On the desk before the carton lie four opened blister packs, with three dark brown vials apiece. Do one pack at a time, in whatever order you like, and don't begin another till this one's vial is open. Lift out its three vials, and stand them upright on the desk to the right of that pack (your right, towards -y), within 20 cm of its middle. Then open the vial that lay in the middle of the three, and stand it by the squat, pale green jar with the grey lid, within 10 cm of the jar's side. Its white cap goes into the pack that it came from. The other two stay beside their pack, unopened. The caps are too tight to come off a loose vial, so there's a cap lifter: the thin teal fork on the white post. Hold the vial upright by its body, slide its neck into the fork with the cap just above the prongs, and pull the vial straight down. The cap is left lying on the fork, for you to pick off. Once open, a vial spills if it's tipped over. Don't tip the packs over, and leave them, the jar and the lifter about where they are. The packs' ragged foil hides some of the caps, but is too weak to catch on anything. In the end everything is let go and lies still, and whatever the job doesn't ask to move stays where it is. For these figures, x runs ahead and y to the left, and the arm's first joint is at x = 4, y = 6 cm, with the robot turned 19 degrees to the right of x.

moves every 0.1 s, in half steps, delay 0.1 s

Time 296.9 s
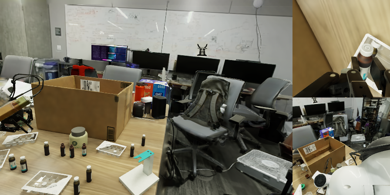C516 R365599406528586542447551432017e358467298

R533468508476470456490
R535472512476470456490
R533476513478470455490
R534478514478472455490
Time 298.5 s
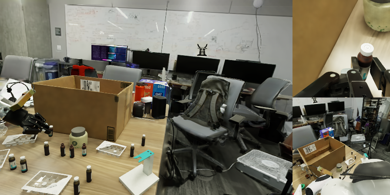C516 R387600411572559536531519407017e351484301

R510498515478474455490
R500504513484480468490
R493508508492488479490
R489500505496496488490
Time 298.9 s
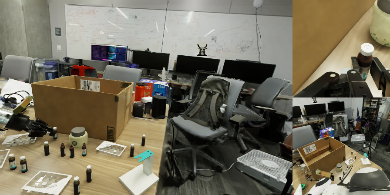C516 R391604413577549540544503410017e349491301

R488492504499500494490
R487490504
R486494503
R487498502
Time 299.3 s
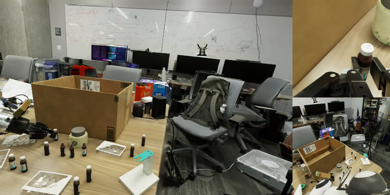C516 R391606413578547541546501411017e349495301

R487502502
R487506502
R487510500
R488514499
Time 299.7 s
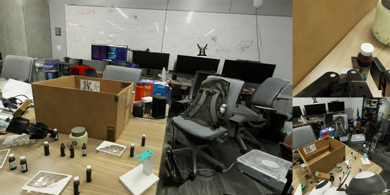C516 R391606414579546541546501411017e349496301

R488514499
R488514499
R488514499
R488514499
